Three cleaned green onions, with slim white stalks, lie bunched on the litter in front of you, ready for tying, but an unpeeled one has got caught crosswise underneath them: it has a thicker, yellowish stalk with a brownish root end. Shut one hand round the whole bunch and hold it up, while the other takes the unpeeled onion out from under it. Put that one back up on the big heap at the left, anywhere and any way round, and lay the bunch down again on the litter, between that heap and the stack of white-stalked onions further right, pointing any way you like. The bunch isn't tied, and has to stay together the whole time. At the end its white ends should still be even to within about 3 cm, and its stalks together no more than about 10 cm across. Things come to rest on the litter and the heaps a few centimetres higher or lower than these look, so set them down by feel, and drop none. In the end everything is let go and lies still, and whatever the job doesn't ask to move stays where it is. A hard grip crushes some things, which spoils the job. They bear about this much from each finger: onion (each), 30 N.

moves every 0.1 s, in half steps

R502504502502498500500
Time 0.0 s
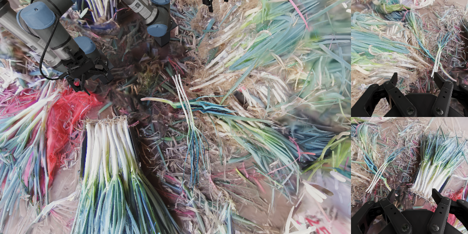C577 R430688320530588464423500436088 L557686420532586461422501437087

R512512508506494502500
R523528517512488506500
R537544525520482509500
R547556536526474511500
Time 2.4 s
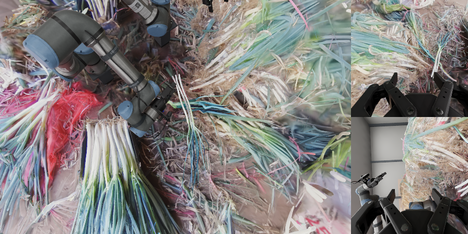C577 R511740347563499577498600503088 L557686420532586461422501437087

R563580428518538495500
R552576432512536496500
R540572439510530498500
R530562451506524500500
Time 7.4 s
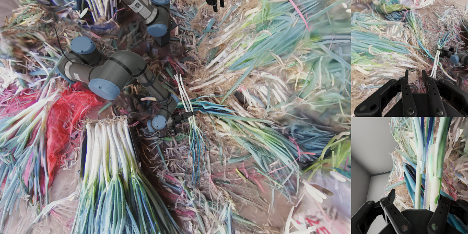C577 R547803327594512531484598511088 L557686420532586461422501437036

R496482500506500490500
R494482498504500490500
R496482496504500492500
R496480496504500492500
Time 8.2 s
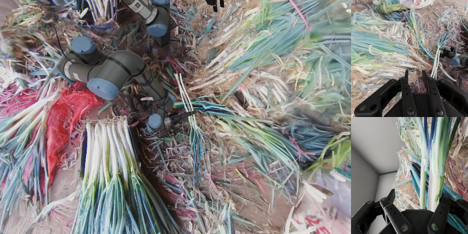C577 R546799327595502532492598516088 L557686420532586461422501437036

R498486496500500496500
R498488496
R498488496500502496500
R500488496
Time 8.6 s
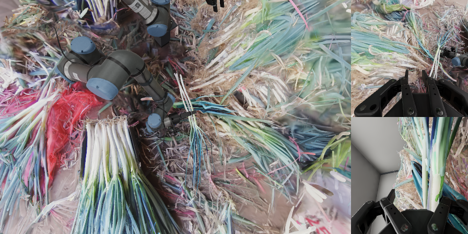C577 R545797327595501531494598516088 L557686420532586461422501437036

R500488496
R500488498500500496500
R500490498
R498490498
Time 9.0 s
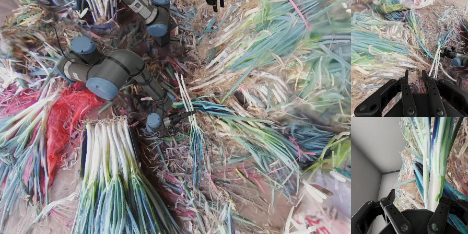C577 R546796327595499531496599517088 L557686420532586461422501437036

R498492498
R498490498
R500490496500500496500
R498490496
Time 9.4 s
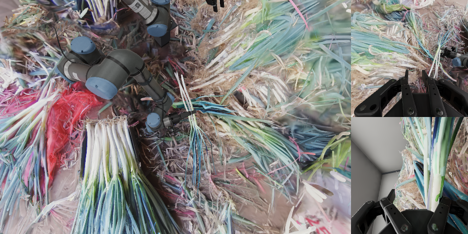C577 R545795327595498531496599517088 L557686420532586461422501437036

R498490496
R496494498
R500492498
R500492498
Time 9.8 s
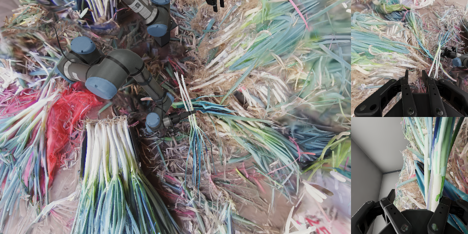C577 R545794327595498531497598517088 L557686420532586461422501437036

R500494496
R500494496
R500496496
R500496498
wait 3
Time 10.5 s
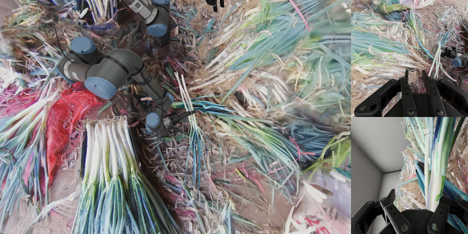C577 R545794327595497531497599517088 L557686420532586461422501437036

hold
R500500500500500498460
R500500500500500498460
R500502500502500500460
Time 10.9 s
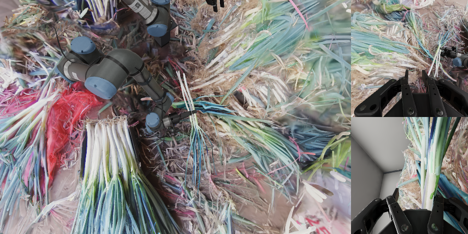C577 R545793326595496531498599517064 L557686420532586461422501437036

R500506500502500502460
R500504500500500500464
R500500500500500498473
R500500500500500500484
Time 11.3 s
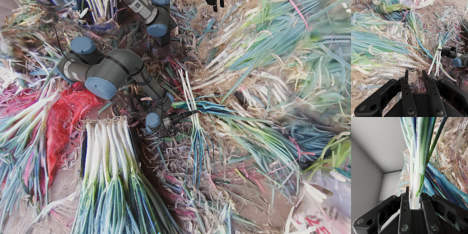C577 R545793326595496531498599517021 L557686420532586461422501437036

hold
hold
hold
hold
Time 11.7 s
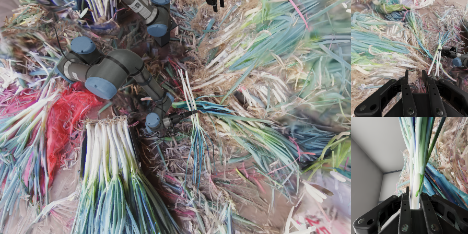C577 R545794327595497531498598517021 L557686420532586461422501437036

hold
hold
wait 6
R496508502498500502532
R494518504496500506532
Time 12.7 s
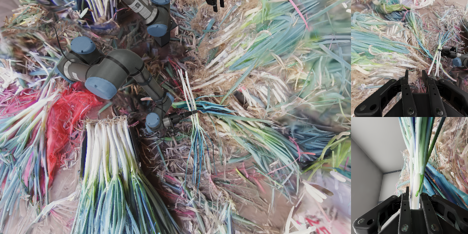C577 R545794327595498531497599517028 L557686420532586461422501437036

R492526504494500508531
R492528500494500510519
R492528498496500510506
R492526498496500510500
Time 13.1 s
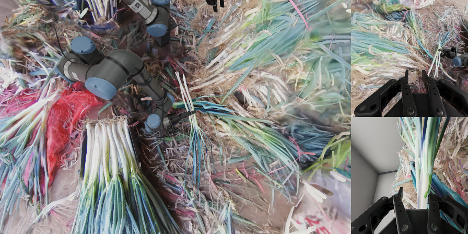C577 R544798327595504531491599513053 L557686420532586461422501437036

R494520500498500506500
R496520500496500506500
R496520500496500508500
R494522500496500508500
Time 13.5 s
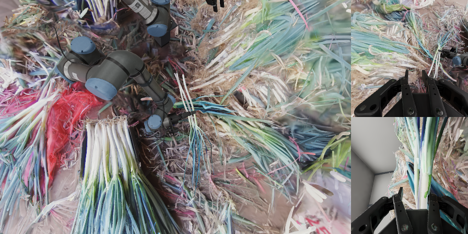C577 R543801327595509531487599511053 L557686420532586461422501437036

R494516500498500506500
R496514498498500504500
R496514498498500506500
R496516498496500506500
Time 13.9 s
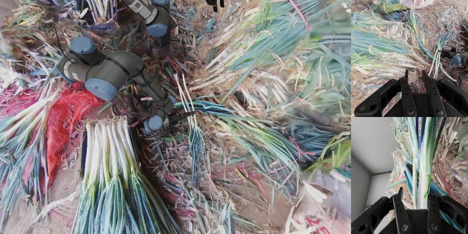C577 R542803326594513531484598509053 L557686420532586461422501437036

R496516500498500506500
R496514500
R496510500500500504500
R496510500
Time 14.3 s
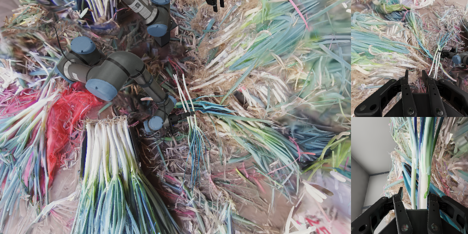C577 R542805326594515531482598508053 L557686420532586461422501437036

R498510500498500504500
R500510500
R498512500
R498512502500500504500
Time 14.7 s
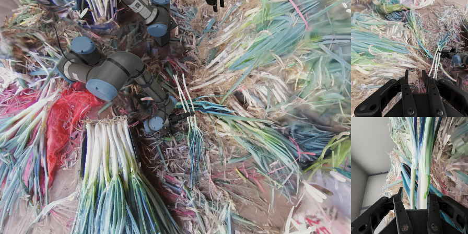C577 R542806326594516531480598507053 L557686420532586461422501437036

R498510502
R498508502
R500508502
R500510502498500502500
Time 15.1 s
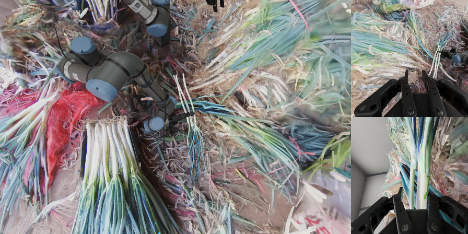C577 R542807326593518531479598507053 L557686420532586461422501437036

R500510502
R500510502
R500508502500500504500
R498510502
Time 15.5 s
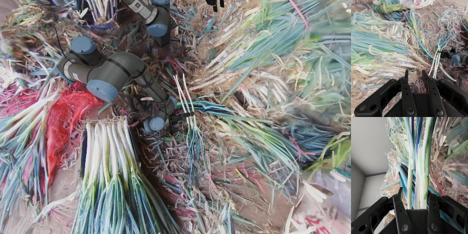C577 R541808326593519530478597506053 L557686420532586461422501437036

R498508502
R500506502
R500506502
R500504502
hold
R500504502
hold
R506504504500500498500
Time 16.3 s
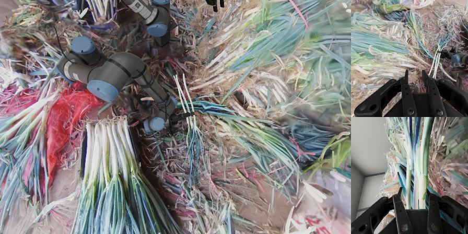C577 R542809326593520531477597506053 L557686420532586461422501437036

R512504506500500494500
R516506509500500490500
R516506509500498490500
R518504509500498492500
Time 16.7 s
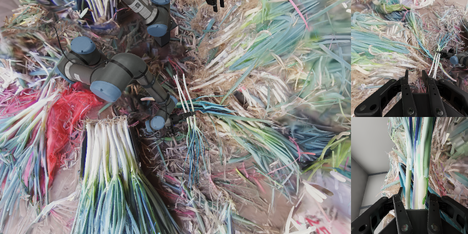C577 R544809327594515531482598506053 L557686420532586461422501437036

R520502509502500494500
R516496507504500492500
R510488504506500490500
R504482502506500486500
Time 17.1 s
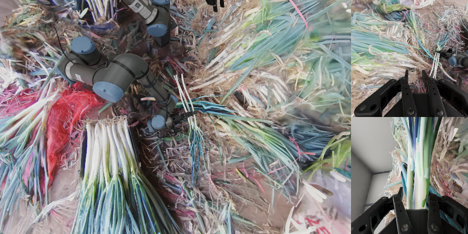C577 R547808328595509531488599509053 L557686420532586461422501437036

R500478500508500486500
R498478498509500484500
R498476500509500484500
R496480498509500484500
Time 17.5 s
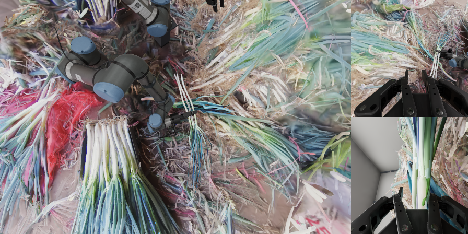C577 R547804328595498531498599514053 L557686420532586461422501437036

R498480498508500486500
R498482498506500488500
R498480498506500488500
R498480498506500488500
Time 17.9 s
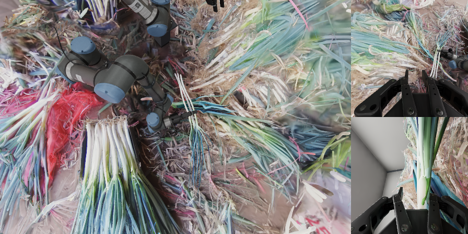C577 R547800328594489531506598518053 L557686420532586461422501437036

R498480498506500490500
R498486498502500494500
R498494500
hold
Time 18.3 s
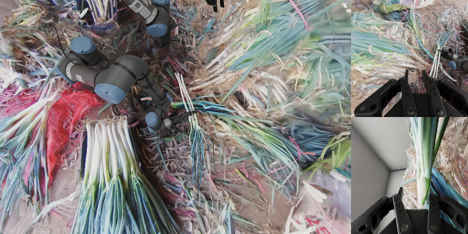C577 R546799328594485531509598520053 L557686420532586461422501437036

hold
hold
hold
R500498498500500500469
R500498498500500500469
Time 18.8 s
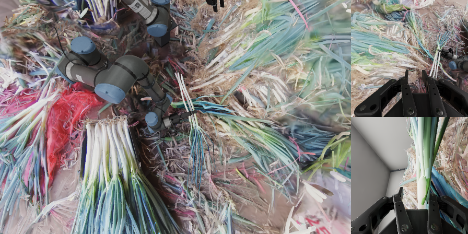C577 R546799328594485531509598520044 L557686420532586461422501437036

R500498498500500500470
R500498500500500500485
hold
hold
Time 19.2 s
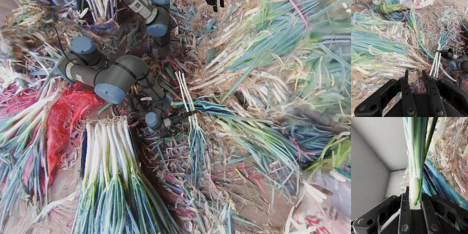C577 R546799328594485531509598520022 L557686420532586461422501437036

hold
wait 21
R500488500498502498500
R498476498496502498500
R498476500
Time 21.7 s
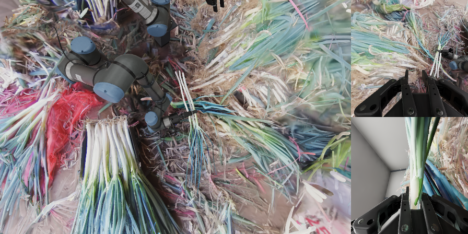C577 R546796328594485531510598518022 L557686420532586461422501437036

R498476500496500500500
R496474498496500500500
R496474498
R496474498496500498500
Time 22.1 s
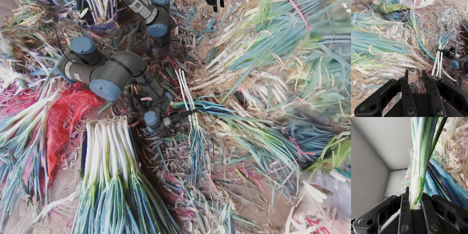C577 R546792328594485531510598516022 L557686420532586461422501437036

R496474498494500498500
R496474498
R496474498496502498500
R496472498496502498500
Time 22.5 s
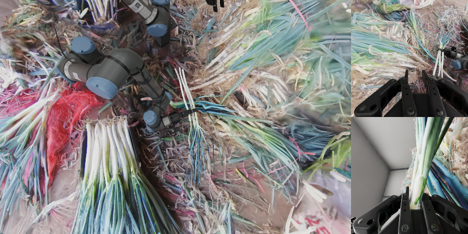C577 R545787328594485531511598513022 L557686420532586461422501437036

R498474498
R498474500494500498500
R496474498
R496474498
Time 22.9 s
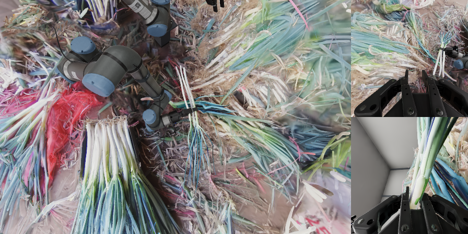C577 R545782328594485531513599511022 L557686420532586461422501437036

R498486498
hold
hold
hold
R500482498492502498500
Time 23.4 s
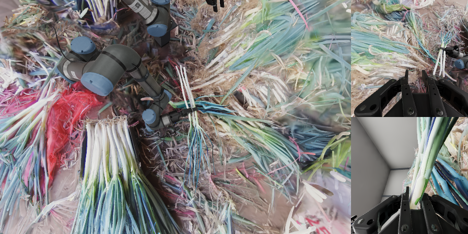C577 R545781327594485531513599510022 L557686420532586461422501437036

R500436498480504493500
R496380500464506487500
R490348504457508484500
R486354506457508484500
